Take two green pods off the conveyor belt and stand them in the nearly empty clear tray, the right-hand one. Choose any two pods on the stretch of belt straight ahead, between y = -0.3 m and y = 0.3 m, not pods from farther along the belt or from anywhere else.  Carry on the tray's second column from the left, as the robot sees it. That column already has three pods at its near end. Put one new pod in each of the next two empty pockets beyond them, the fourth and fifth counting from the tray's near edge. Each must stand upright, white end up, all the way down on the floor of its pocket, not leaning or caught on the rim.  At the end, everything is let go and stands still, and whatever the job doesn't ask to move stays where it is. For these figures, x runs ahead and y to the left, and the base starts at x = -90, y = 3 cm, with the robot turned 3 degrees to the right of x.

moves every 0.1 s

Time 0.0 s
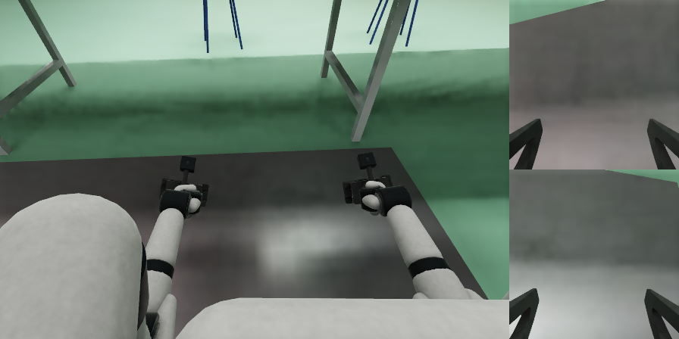C546 R580653384509567574598482504089e571599266 L439654383484567572597524499089e451599266

R499492499 L502488499
R497481501 L504475499
R495469501 L506455500501500499500
R495463501501500501500 L506445498501500498500
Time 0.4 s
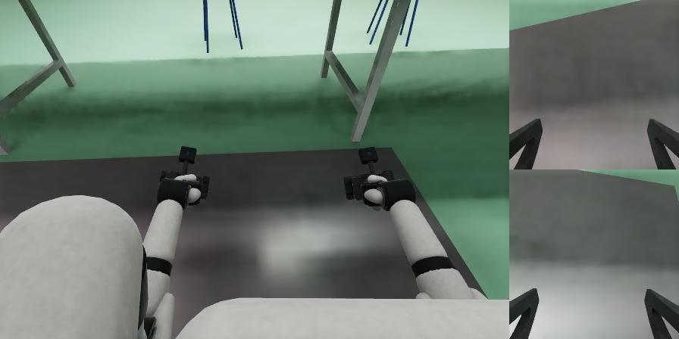C546 R578646383509567574598482505089e572599266 L442642382486568572598522499089e450599265

R494460500 L506440498
R496460499501501501500 L505441497501500499500
R497460499 L506441498e501497509
R497460499 L506436500502500499500e502495514
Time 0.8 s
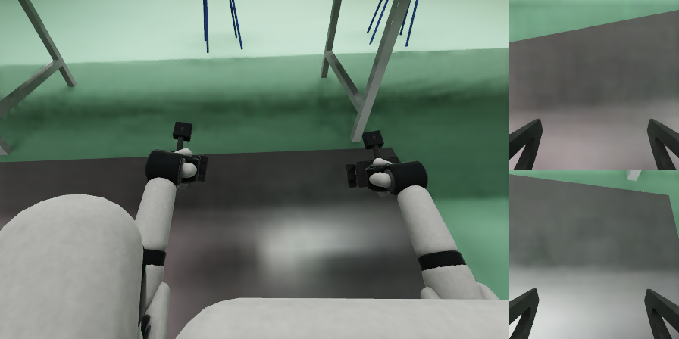C546 R576633382508567573599484504089e573599265 L444623380486569571598521499089e449598266

R496459500501501501500e495500505 L509436501502500497500
R496457501e494499507 L512436502502501497500
R494452502503500502500 L511436502502501497500
R492449501 L512435501502501497500
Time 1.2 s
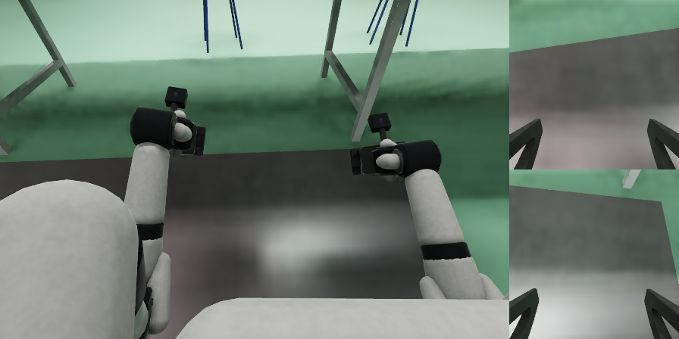C546 R575619380508568573599485503089e572598267 L446599379487569571598518500089e449595274

R492442500 L512435501502501497500
R490436500502500502500 L508435502505502499500
R494455501 L501457501501499501500
R495450502 L501456500503501501500
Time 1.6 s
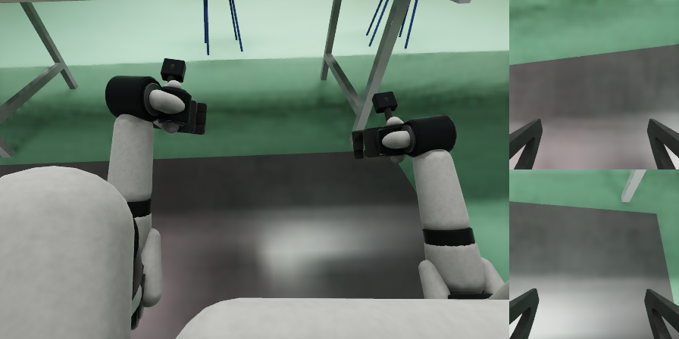C546 R572604380506567574599487503089e572597271 L450583379492566574599514499089e447589280

R497468499 L502467499501500500500
R497479500 L503479499498499500500
R495465500502500501500 L502468499501499500500
R495472498 L506472498498499499500
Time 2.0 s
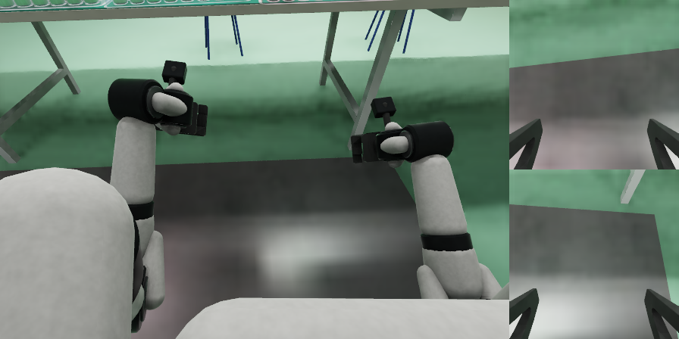C546 R572607379506567574599488503089e571598270 L451584379491566575599514499089e448590280

R494453500501501501500 L507457500503502498500
R495464501 L505469500500501499500
R496475502 L503480499497499500500
R494464501502500501500 L503467499501499500500
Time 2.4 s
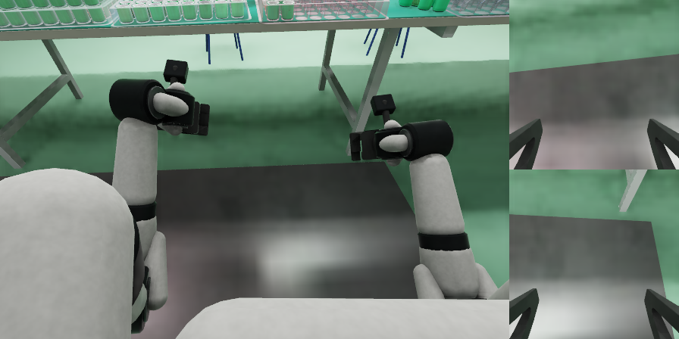C546 R571606379506567574599489502089e570598270 L452584378492566575599513499089e449591280

R495473498 L506472498498499499500
R493454499 L507458499503501499500
R494464500 L505469499501500499500
R495477501 L504480498497499499500
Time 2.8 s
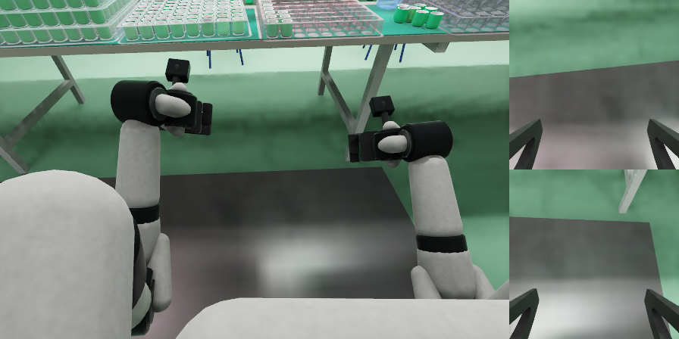C546 R569606378505567574599490502089e569598270 L454584378493565576599512499089e450592279

R494465501501500501500 L505470499500500499500
R496473498 L505472498497499499500
R493453500 L506457500503501499500
R495464501 L505467499501500499500
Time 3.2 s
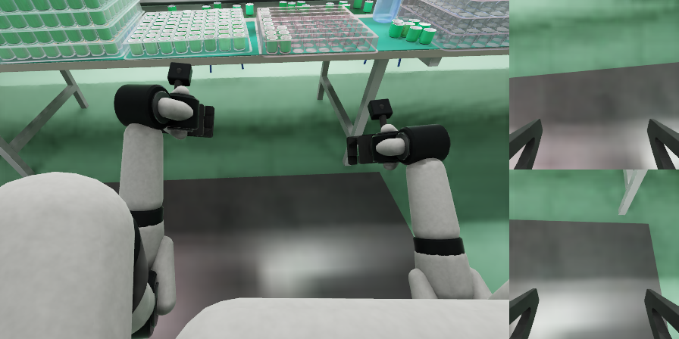C546 R568607377505568574600491502089e568599269 L456584377494565576599510499089e451593279

R495477501 L504479498497499500500
R494465500502500501500 L506469499500500499500
R495473497 L505473499499500499500
R497477501 L503479499498499500500
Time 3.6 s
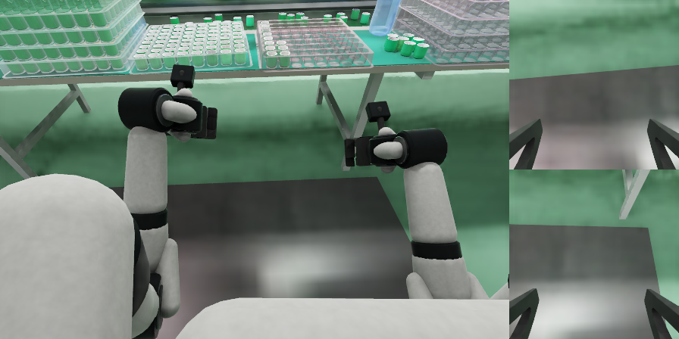C546 R567608377504566575600492502089e567600268 L457586377495565575600509499089e453594278

R495464501 L505467499501500499500
R495472498 L506472498498500499500
R493453500501500501500e490467505 L507458500503501499500
R495463501e490469500 L505469500500500499500
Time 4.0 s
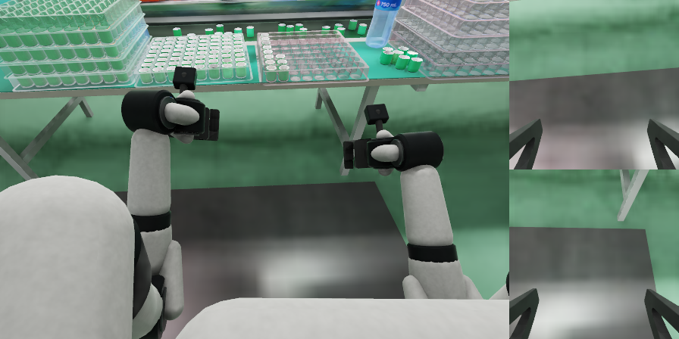C546 R566609376505567574600492501089e565601267 L459586377496565576600508499089e454594278

R494477502 L504480499497499500500
R493466500 L505470499500500499500
R493473497 L505472498498499499500
R492452500502500501500 L507457499503501499500
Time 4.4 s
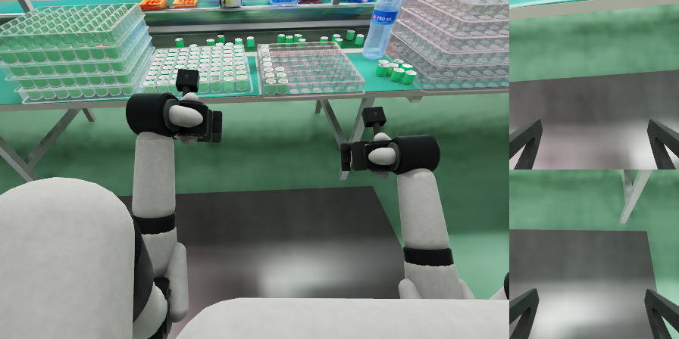C546 R565611375503568574600493502089e564601266 L460587376496565575600507499089e456595277

R495464501 L505468499500500499500
R496477502 L504479498497499499500
R496465501501501501500 L506470499500500499500
R496472497 L505472498498500499500
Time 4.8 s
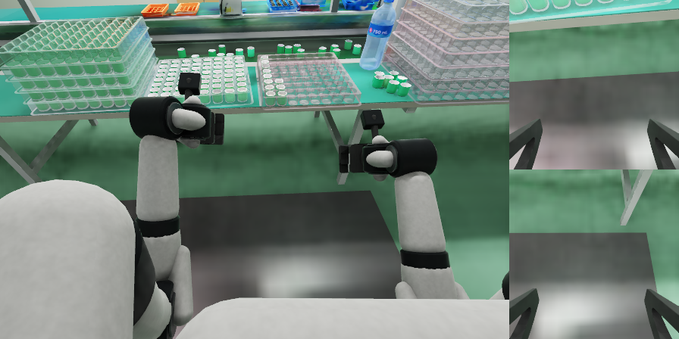C546 R564612375503568574600495501089e562602265 L461589375496566575600506499089e458596276

R493452500 L507458499503501499500
R494463501 L506467499500501499500
R496477501 L505479499497500500500
R496464500 L506470499500500499500
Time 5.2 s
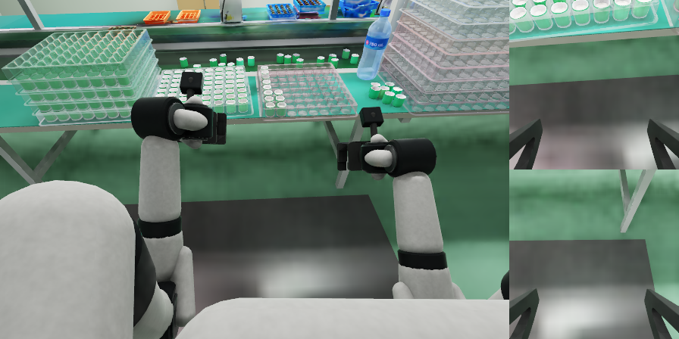C546 R562612374502567574600496501089e561602265 L463589375497566575600505499089e458596276

R496473498 L506472498498499499500
R494453500502500501500 L507457499503501499500
R496464501 L505469499500500499500
R497477501 L503480499497499500500
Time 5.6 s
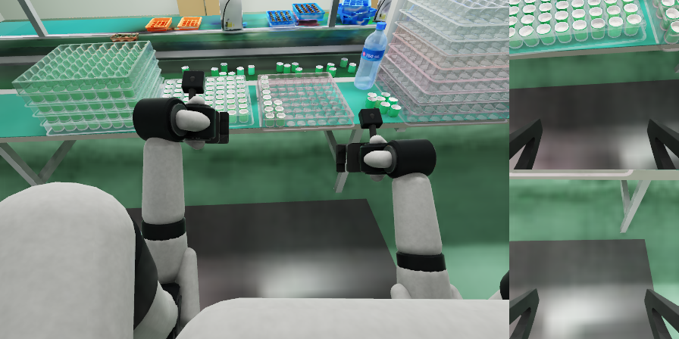C546 R561611374502566575600496501089e560603264 L464588375498565576600504499089e460597276

R495465500 L505470499500500499500
R494472498 L505472498498500499500
R494452500502500501500 L507457499503501499500
R496463501 L506467499498500499500
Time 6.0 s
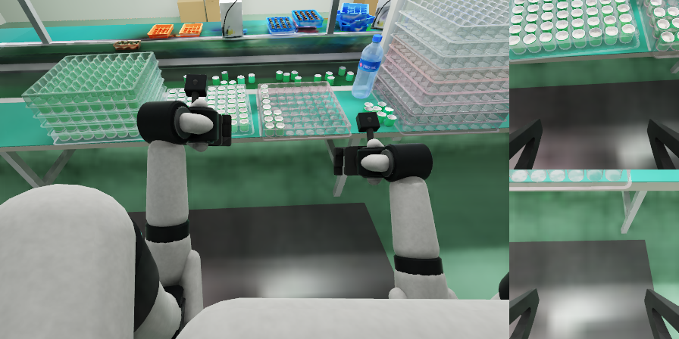C546 R560612373501567574600497501089e559603263 L466589374499565576600503499089e461598275

R494453500 L507458499503501499500
R495465501e490469499 L505470499500500499500
R496478501e491471494 L504480498496499500500
R493465500501500502500 L505470499500500499500
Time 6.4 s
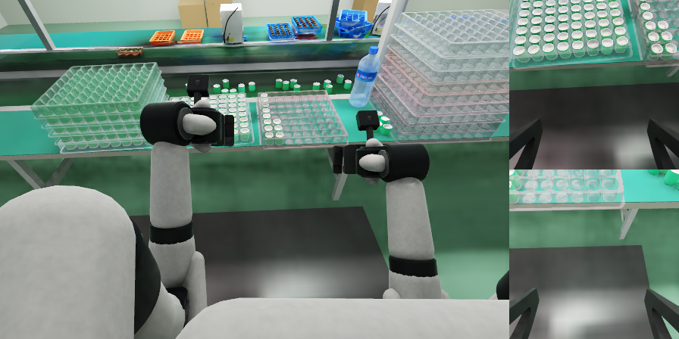C546 R559612372502566575600497500089e557604263 L467590374500565576600502499089e463598275

R493472497 L505471498497500499500
R491452500502500502500 L507456499503501499500
R495463501 L506467499500500499500
R496476502 L504479499497499499500
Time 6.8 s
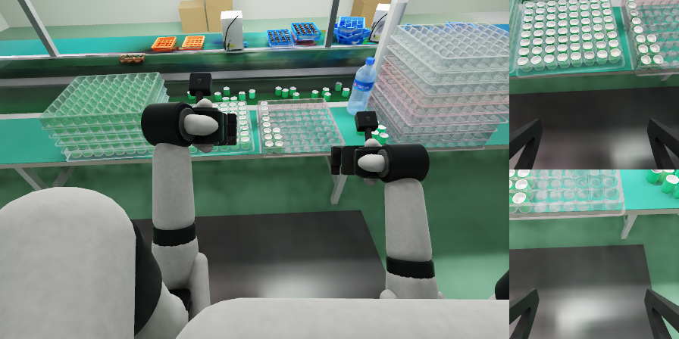C546 R557611372501566575600499500089e556604262 L469589373501564577600500499089e464598275

R495466500 L505470499500500499500
R495472498 L505471498498500499500
R496475502 L504479499
R498487503 L502491500
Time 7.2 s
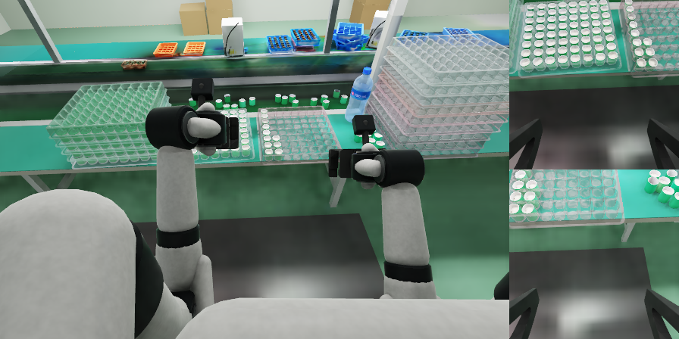C546 R556614372500566575600499500089e555605261 L470591373501565576600499499089e466599274

R498496500 L501497500
R498497501
R498497501
R499497501
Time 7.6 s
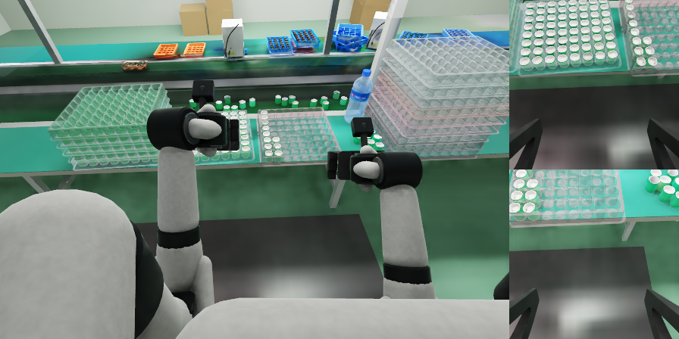C546 R556615371500566575600499500089e555604260 L470592373501566575600499499089e466599274

R500498501
R500498501e498503502
Re499503502
R498499500
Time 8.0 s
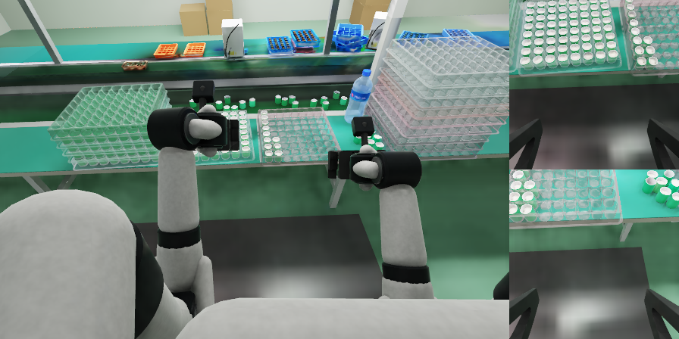C546 R557614372502566575600499499089e554604261 L470592373501566575600500499089e466599274

R498499500 L501498500
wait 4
B505501499
B510501500
B515502500
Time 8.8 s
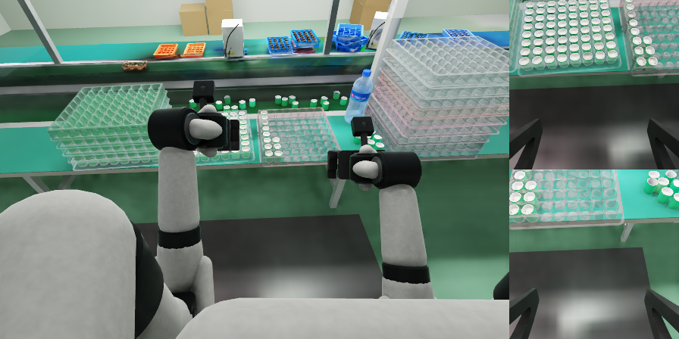C546 R556614372501566575600499499089e554604261 L470592373501566575600499499089e466599274

B518503500
B519504500
B519504500
B519504500
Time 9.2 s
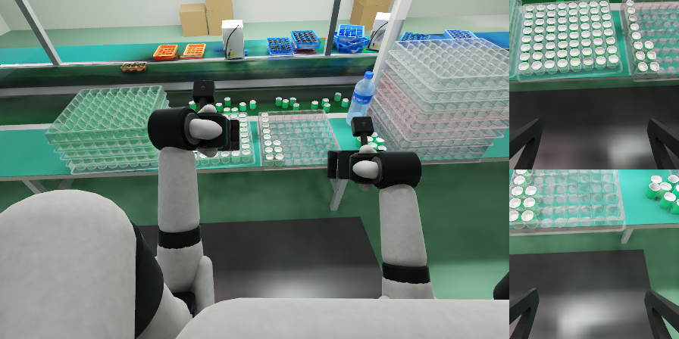C546 R556614372501566575600499499089e554604261 L470592373501566575600499499089e466599274

B519504500
B519504500
B519504500
B519504500
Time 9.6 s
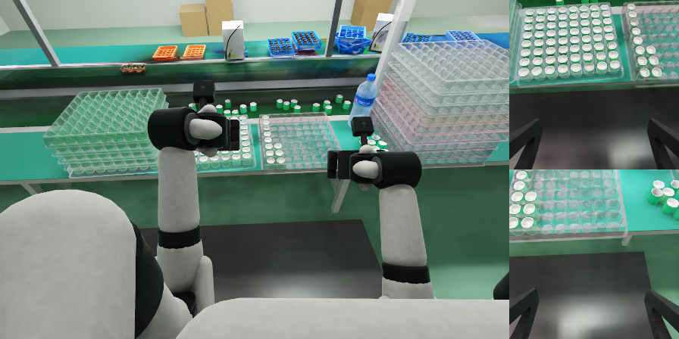C546 R556614372501566575600499499089e554604261 L470592373501566575600499499089e466599274

B519504500
B519504500
B519504500
B519504500
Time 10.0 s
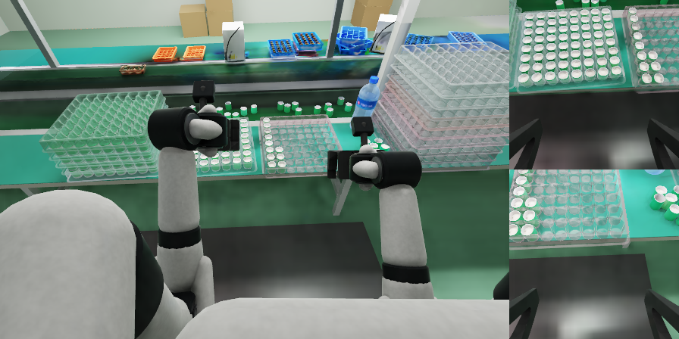C546 R556614372501566575600499499089e554604261 L470592373501566575600499499089e466599274

B519504500
B519504500
B519504500
B519504500
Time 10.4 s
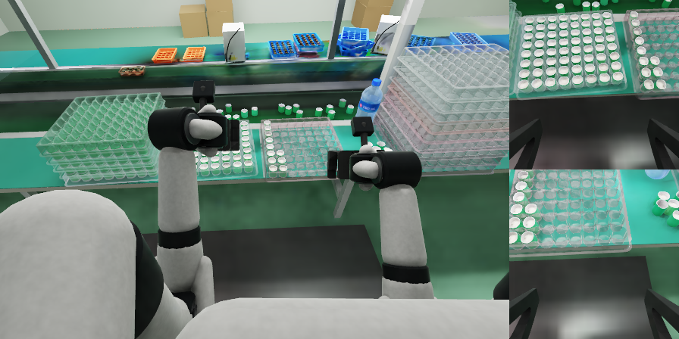C546 R556614372501566575600499499089e554604261 L470592373501566575600499499089e466599274

B519504500
B519504500
B519504500
B519504500
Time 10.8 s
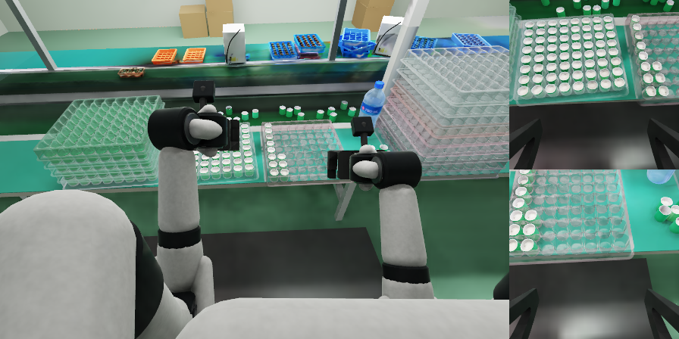C546 R556614372501566575600499499089e554604261 L470592373501566575600499499089e466599274

B519504500
B519504500
B519504500
B519504500
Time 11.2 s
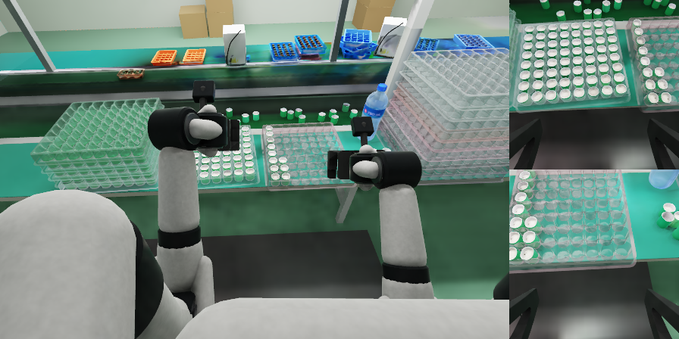C546 R556614372501566575600499499089e554604261 L470592373501566575600499499089e466599274

B519504500
B519504500
B519504500
B519504500
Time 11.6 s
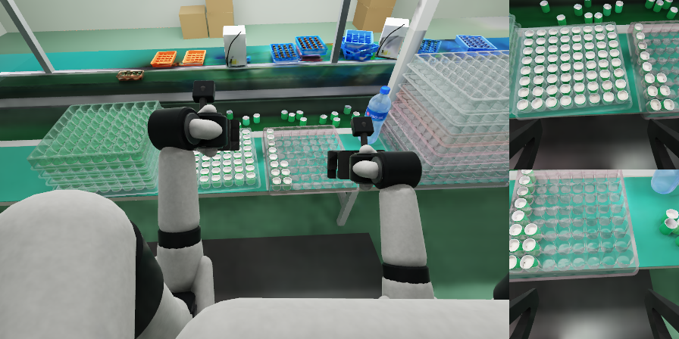C546 R556614372501566575600499499089e554604261 L470592373501566575600499499089e466599274

B519504500
B519504500
B519504500
B519504500
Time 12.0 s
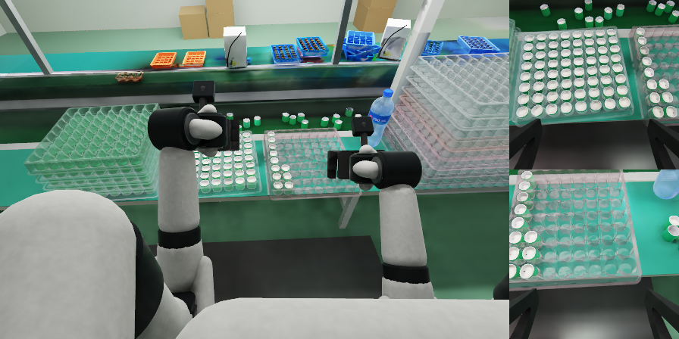C546 R556614372501566575600499499089e554604261 L470592373501566575600499499089e466599274

B519504500
B519504500
B519504500
B519504500
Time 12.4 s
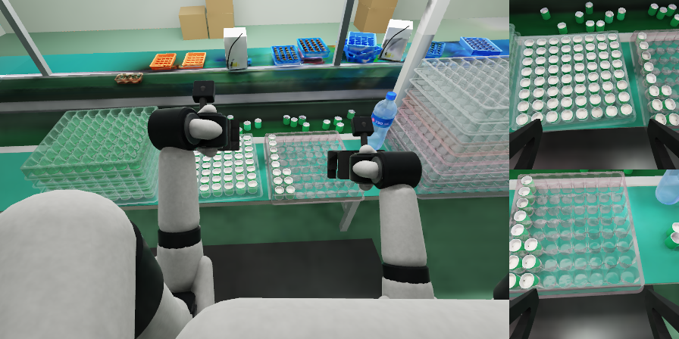C546 R556614372501566575600499499089e554604261 L470592373501566575600499499089e466599274

B519504500
B519504500
B519504500
B519504500
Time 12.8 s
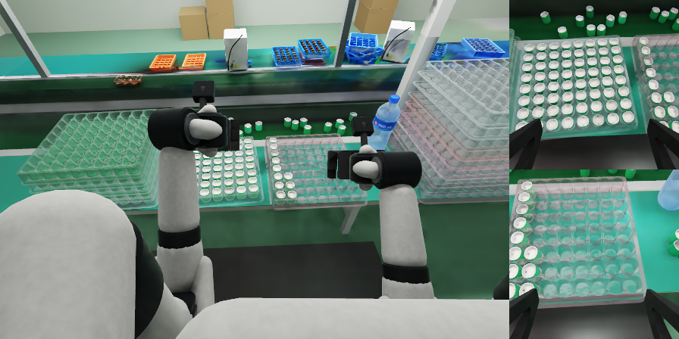C546 R556614372501566575600499499089e554604261 L470592373501566575600499499089e466599274

B519504499
B519504500
B519504500
B519504500
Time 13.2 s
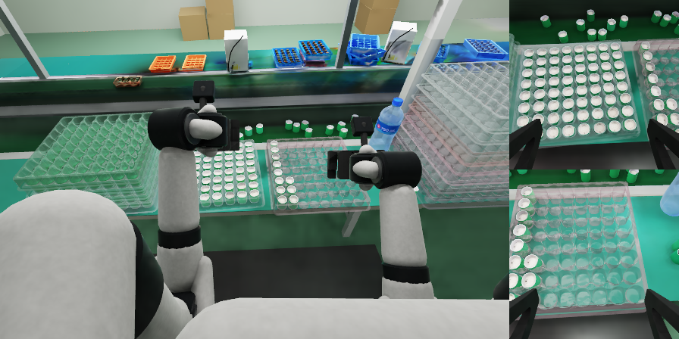C546 R556614372501566575600499499089e554604261 L470592373501566575600499499089e466599274

B519504500
B519504500
B519504500
B519504500
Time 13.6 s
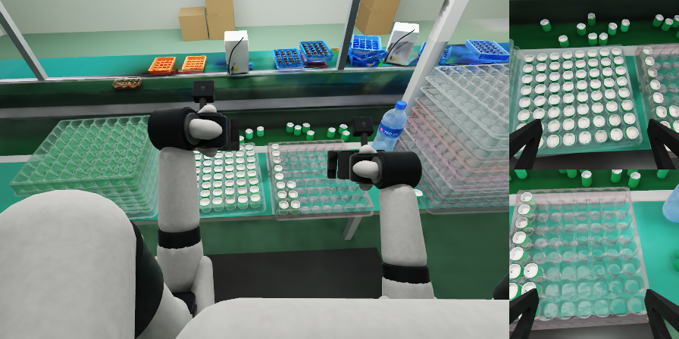C546 R556614372501566575600499499089e554604261 L470592373501566575600499499089e466599274

B519504500
B519504500
B519504500
B519504500
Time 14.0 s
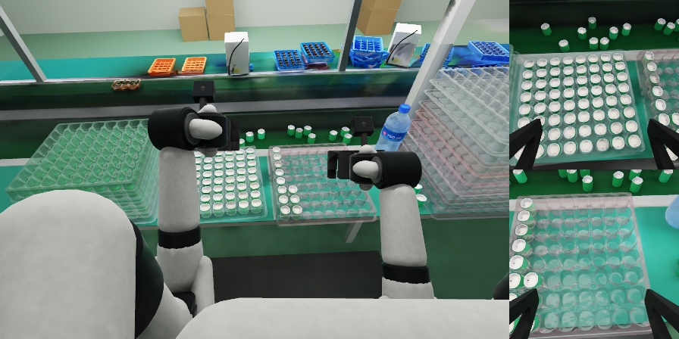C546 R556614372501566575600499499089e554604261 L470592373501566575600499499089e466599274

B519504500
B519504500
B519504500
B519504500
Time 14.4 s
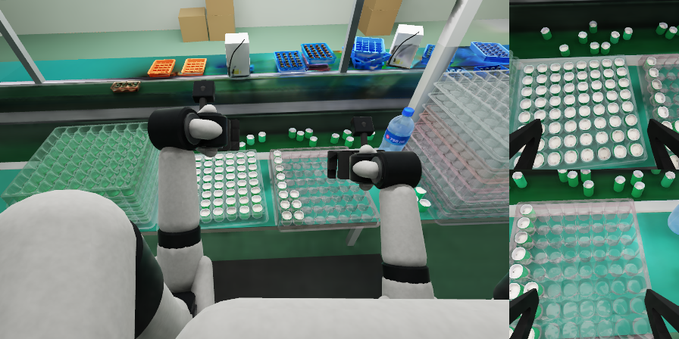C546 R556614372501566575600499499089e554604261 L470592373501566575600499499089e466599274

B519504500
B519504500
B519504500
B519504500
